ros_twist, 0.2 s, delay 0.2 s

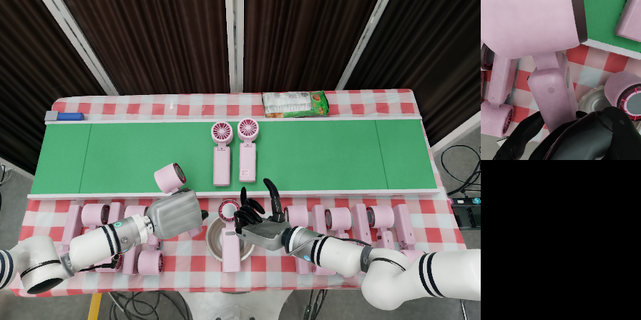R 410 -31 218, 99 -1 -11, -7 66 -75, 64, tips -33 88 123, -47 140 135, -42 84 79, -49 82 58, -69 84 49. L 360 130 143, 3 -1 -100, 29 -96 2, 30, tips 15 97 113, 36 122 138, 40 86 94, 46 86 65, 62 90 52. Camera 209 -6 889, 37 1 -93, 3 -100 0

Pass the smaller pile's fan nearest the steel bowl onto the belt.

right_twist: {linear: {x: 0.073, y: 0.013, z: -0.010}, angular: {x: -0.92, y: -0.86, z: 0.72}}
right_gripper: {position: 0.071}
right_thumb: {thumb_x: 0.000, thumb_y: 0.000, thumb_z: 0.000}
right_index: {index_x: 0.000, index_y: 0.000, index_z: 0.000}
right_middle: {middle_x: 0.000, middle_y: 0.000, middle_z: 0.000}
right_ring: {ring_x: 0.000, ring_y: 0.000, ring_z: 0.000}
right_little: {little_x: 0.000, little_y: 0.000, little_z: 0.000}
left_twist: {linear: {x: 0.163, y: -0.088, z: 0.119}, angular: {x: -0.67, y: -0.13, z: 1.25}}
left_gripper: {position: 0.009}
left_thumb: {thumb_x: 0.000, thumb_y: 0.000, thumb_z: 0.000}
left_index: {index_x: 0.000, index_y: 0.000, index_z: 0.000}
left_middle: {middle_x: 0.000, middle_y: 0.000, middle_z: 0.000}
left_ring: {ring_x: 0.000, ring_y: 0.000, ring_z: 0.000}
left_little: {little_x: 0.000, little_y: 0.000, little_z: 0.000}
